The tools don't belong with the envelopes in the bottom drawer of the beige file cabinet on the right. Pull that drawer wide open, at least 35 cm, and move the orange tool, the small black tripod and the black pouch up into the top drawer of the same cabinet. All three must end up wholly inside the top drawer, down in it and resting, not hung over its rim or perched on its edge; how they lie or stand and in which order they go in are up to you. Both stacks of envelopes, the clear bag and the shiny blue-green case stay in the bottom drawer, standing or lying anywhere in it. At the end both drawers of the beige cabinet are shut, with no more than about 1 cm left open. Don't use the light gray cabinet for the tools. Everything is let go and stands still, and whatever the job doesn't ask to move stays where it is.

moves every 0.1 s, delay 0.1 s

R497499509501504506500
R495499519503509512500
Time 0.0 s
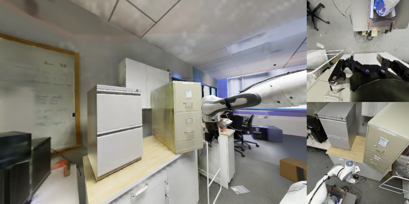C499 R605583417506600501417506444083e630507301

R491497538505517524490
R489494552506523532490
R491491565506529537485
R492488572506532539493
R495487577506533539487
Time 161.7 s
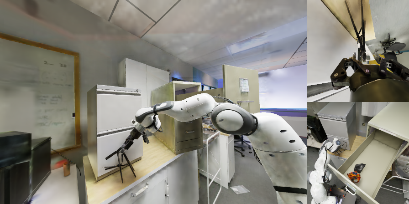C499 R441584415431571486522502402069e576518348

hold
hold
R502499500
R503499499
R503499499
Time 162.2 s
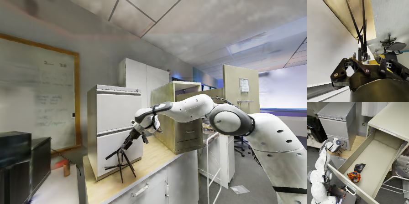C499 R440585415430570486522502402069e575519349

R502500498
R502500498
R502500498
R502500498
R502500498
R502500498
R502500498
R502500498
R502500498
R502500498
R502500499
R503500499500500500460
R502500499500500500460
R502500499500500500460
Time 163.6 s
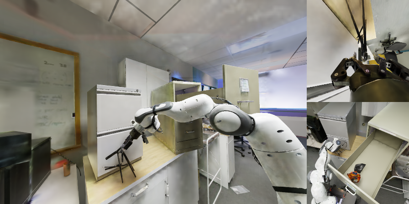C499 R440585415430570486522502402062e575519349

R501500499500500500460
R501500500500500500460
R500500500500500500462
R500500501500500500468
R500500501500500500468
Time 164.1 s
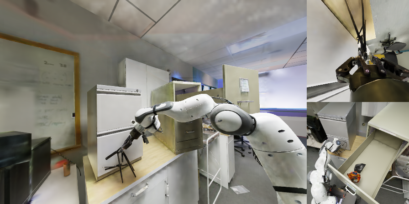C499 R440584415430570486522502402032e576518349

R500500501500500500468
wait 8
R500490500
R499480500
R503461499
R507444499
R512436502
R516435504501502499490
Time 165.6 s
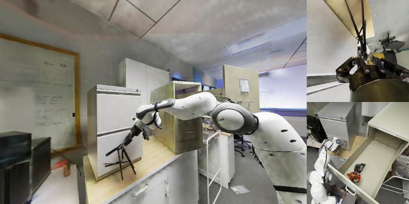C499 R442576414430570484522500402032e578517348

R516446507501503499490
R514458508502503499490
R508475506502503499490
R502488505
R499495504
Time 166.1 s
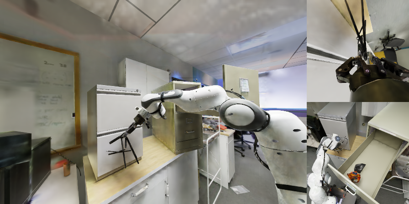C499 R447559415429569486520501402032e583513345

R498498503
R498498503
R498498503
R497497503
R497496502
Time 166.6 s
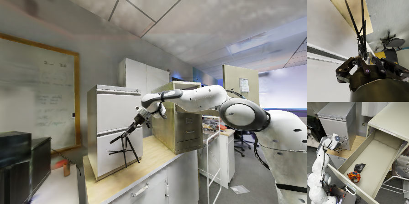C499 R448559416430570487519501402032e584513345

R496497501
R497498501
R497500501
R498501502
R499502502
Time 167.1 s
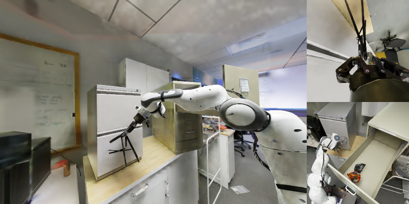C499 R447557416430570488519502402032e583513345

R499502502
hold
hold
hold
hold
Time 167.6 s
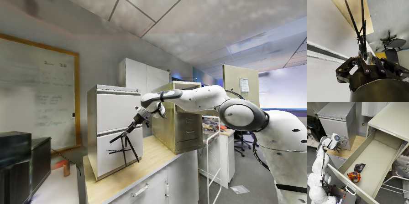C499 R447558416430570488519502402032e583513345

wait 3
R506486502500501500490
R513472504500503500490
R524450509499507501490
R535432512499510502490
R544421513499513503490
R550418514499514504490
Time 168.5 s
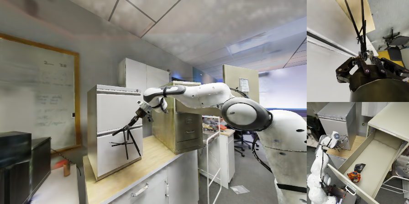C499 R451544420428569493511502401032e586512344

R552420514499515504490
R552423515499516505490
R552426515499516505490
R552428516499516506490
R552429516500516506490
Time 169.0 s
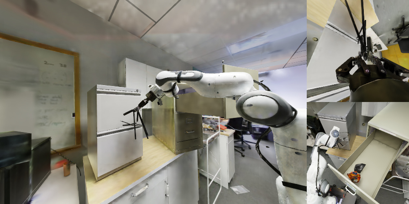C499 R471510428423563510489503401032e597507337

R552429517500517507490
R553430517501517508490
R553430516501517508490
R554430516502517509490
R554430517503518509490
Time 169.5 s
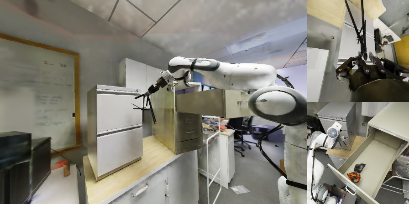C499 R490481435421554529467502406032e605504333

R554431517504518510490
R554431518505518510490
R555431518506518511490
R556431519506518511490
R557431519507519511490
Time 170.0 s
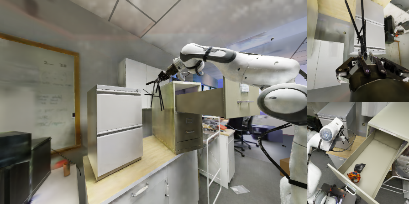C499 R512455441424542549446502416032e610504330

R558431519508519511490
R560433519509519511490
R562434518510520510490
R566438519510521509490
R568440518511522509490
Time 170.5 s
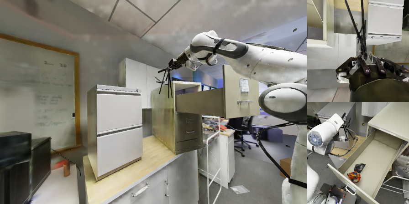C499 R534432446433528569429501430032e612503329

R573448519510523506490
R577456521509525504490
R582474523504527499490
R584490525500528496490
R576520526490526494490
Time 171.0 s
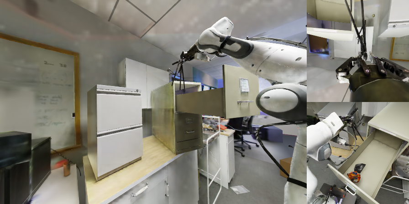C499 R564416451457519588410503456032e613503330

R567543526482524495490
R550564526477520496490
R537574527475517496490
R524581528474513496490
R517584528475510496490
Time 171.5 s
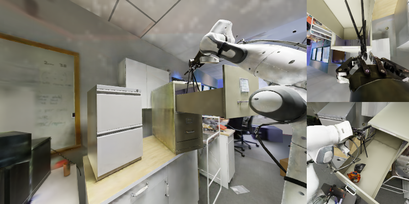C499 R587436458484545588402501481032e613504334

R510577527478507496490
R507571525481505497490
R504556519486503498490
R502544513490502499490
R501531506495500500490
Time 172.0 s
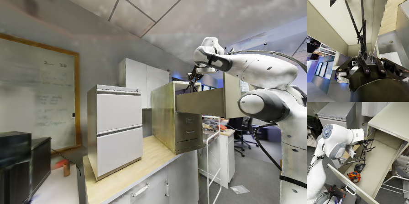C499 R590464468494568573400502491032e611505339

R501522501
R501515498
R500511497
R498508497
R497506498
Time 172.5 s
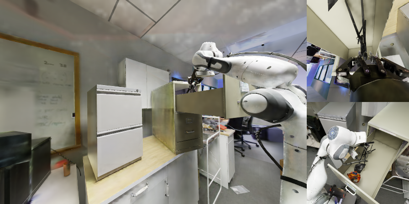C499 R592469469495570571400501492032e612505338

R495505498
R495504499
R495504500
R495503500
R496504499
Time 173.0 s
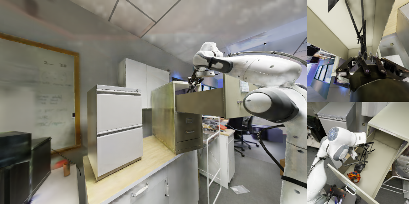C499 R591469468494570572400501491032e612504336

R498504499
R500503500
R502502501
R502501501
R502500502
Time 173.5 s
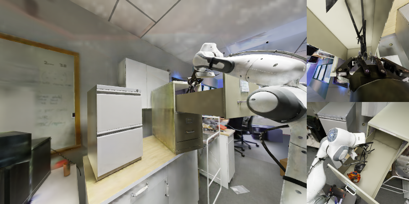C499 R590470468493569572401501490032e613504334

hold
hold
hold
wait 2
R499500501500500500528
R499500501500500500528
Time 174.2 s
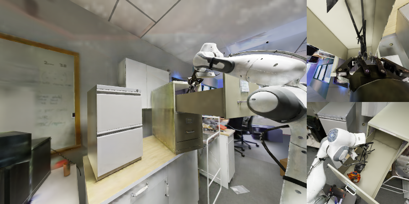C499 R591470468494569572400501490032e613504334

R499500501500500500528
R500501500499500500521
R500501500499500500512
hold
hold
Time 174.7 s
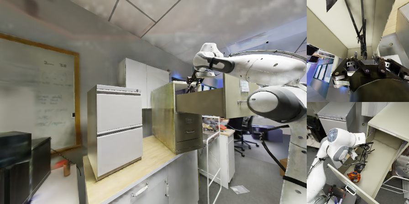C499 R590470468493569572401501490061e613504334

hold
hold
hold
hold
hold
hold
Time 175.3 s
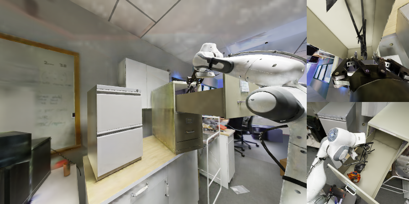C499 R590470468494569572400501490061e613504335

hold
hold
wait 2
R500491491
R501482482
R504467463501499500500
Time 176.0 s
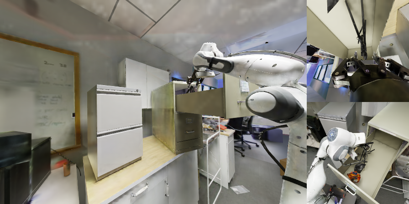C499 R591470467494570571400501491061e613504334

R506455447502498500500
R510453432503496501491
R515455423503494501491
R520461417503492501481
R522467414503491500488
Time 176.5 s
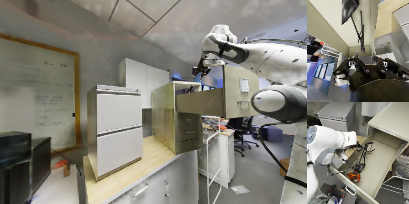C499 R596453444491567573401499488049e616504328

R522473414504490501478
R522478414504490501488
R522484414505489501477
R523489414505489501486
R524496413505488500477
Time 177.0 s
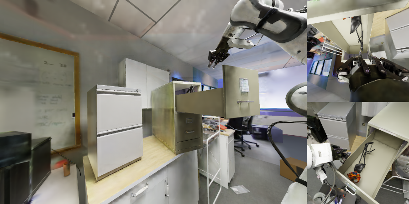C499 R606441415484563576402499480023e623504314

R524501413505488500484
R523517417502487499485
R522531421500486497490
R513550447494486496500
R504563471490486494500
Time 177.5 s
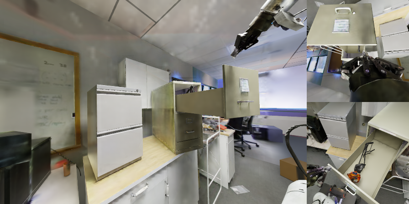C499 R616441383475559576405501468000e633509295

R497561495489489495500
R493554509490491495500
R495538511493494497500
R497525508496495499500
R500515503499496500500
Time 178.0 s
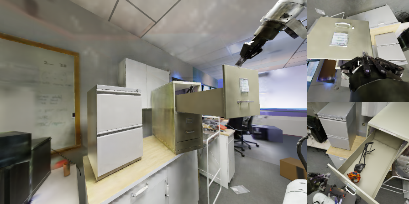C499 R615457379472570566409502459000e639514287

R502509501500497500500
R502507500501497501500
R502506501
R501505502
R500503503
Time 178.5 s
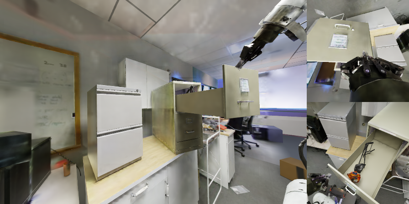C499 R616459378471570565409502458000e640515286

R499501503
R499500503
R499499502
R500498501
hold
